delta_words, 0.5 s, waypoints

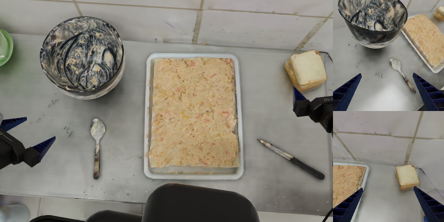R 372 773 257, -13 58 80, 99 3 13, 103. L -326 809 157, 53 63 58, 83 -22 -52, 103. Camera 1001, 0 97 24, 100 0 0

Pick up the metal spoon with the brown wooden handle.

L right 127 down 100 near 45 tipnear 34 cw 2 tipright 2
